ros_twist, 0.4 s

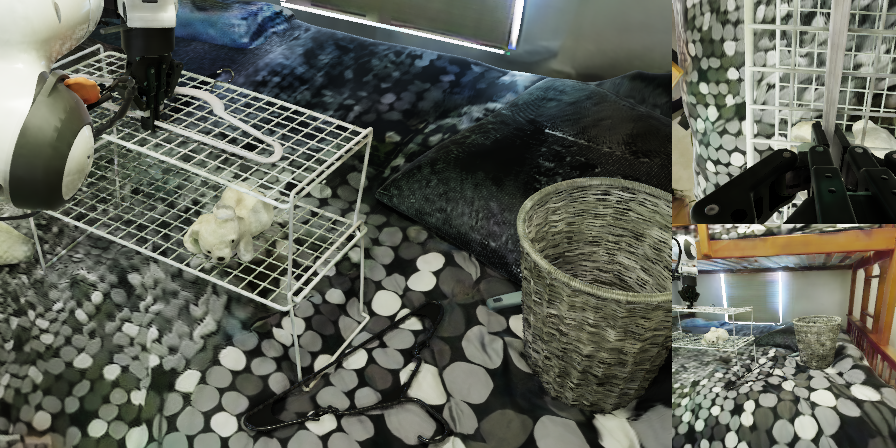R 345 555 363, -14 -8 -99, 75 64 -15, 9. Camera 263 -499 968, 27 74 -62, 94 -34 0

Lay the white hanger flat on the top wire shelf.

twist: {linear: {x: 0.002, y: 0.000, z: 0.000}, angular: {x: -0.01, y: 0.01, z: 0.00}}
gripper: {position: 0.000}
